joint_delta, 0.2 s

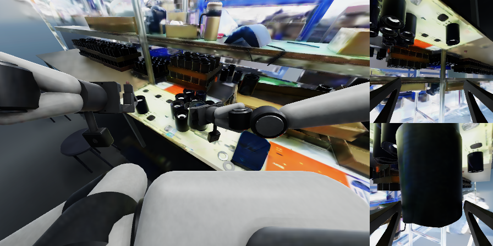R joints -100 56 -112 -138 -85 15 -45, 414 -10 248, 82 29 -49, -33 95 1, 89. L joints 41 72 119 -141 19 -67 -84, 322 253 361, 78 2 -63, -2 100 0, 89. Torso joints 560. Base. Camera 62 58 537, 69 1 -72, 0 -100 -1

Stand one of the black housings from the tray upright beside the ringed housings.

R525447500512474524481460 B500500500
